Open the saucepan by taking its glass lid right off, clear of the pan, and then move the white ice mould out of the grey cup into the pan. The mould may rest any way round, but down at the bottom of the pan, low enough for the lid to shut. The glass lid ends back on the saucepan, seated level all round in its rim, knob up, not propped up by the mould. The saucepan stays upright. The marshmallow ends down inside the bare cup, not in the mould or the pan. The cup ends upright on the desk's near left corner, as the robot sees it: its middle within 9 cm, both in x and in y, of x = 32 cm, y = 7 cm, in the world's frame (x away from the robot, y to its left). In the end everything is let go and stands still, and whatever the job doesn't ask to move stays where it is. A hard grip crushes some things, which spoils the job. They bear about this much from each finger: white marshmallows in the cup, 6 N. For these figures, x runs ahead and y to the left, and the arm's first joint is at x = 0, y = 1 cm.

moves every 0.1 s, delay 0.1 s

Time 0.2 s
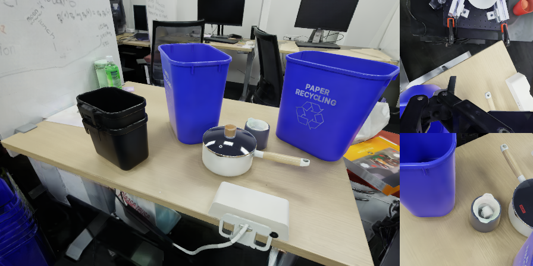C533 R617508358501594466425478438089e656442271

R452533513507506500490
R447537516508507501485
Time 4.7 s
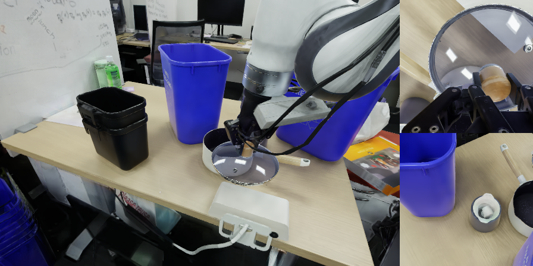C533 R530579349496599513405500468037e615446293

R507509456
R505518470
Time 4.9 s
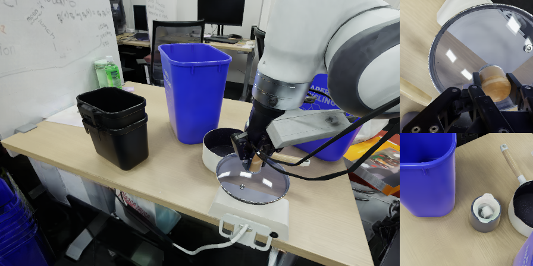C533 R532579337496599513405501468037e618445289

R501524490
R498522499
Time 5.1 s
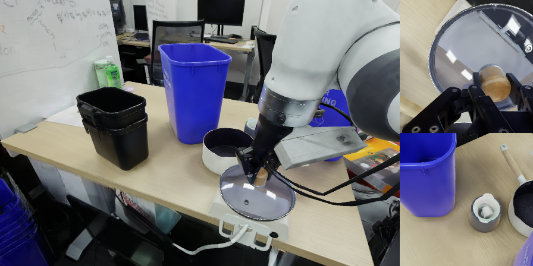C533 R533584332496599513405501468037e618445289

R497514503
R498509502
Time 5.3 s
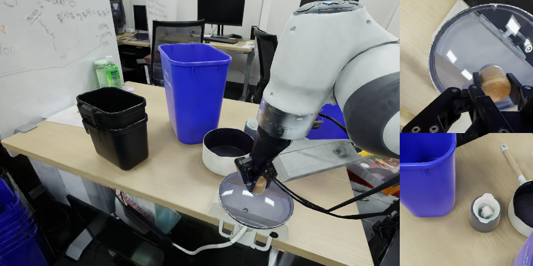C533 R533588332496599513405500468037e615446290

R498503501500500501523
R498501500500500500523
